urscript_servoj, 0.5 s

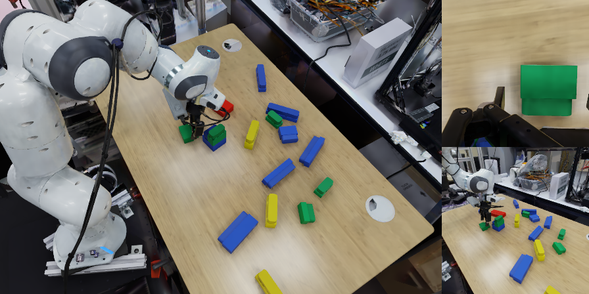R joints 42 12 -10 -135 13 134 20, 369 252 44, -27 -2 -96, -3 100 -1, 88. Camera 244 -407 978, 19 50 -85, 94 -35 0
servoj([0.7330, 0.2131, -0.1787, -2.3560, 0.2195, 2.3377, 0.3491])
rq_move(0)

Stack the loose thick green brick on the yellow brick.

servoj([0.7273, 0.2687, -0.1641, -2.3514, 0.2471, 2.3971, 0.3166])
rq_move(1)
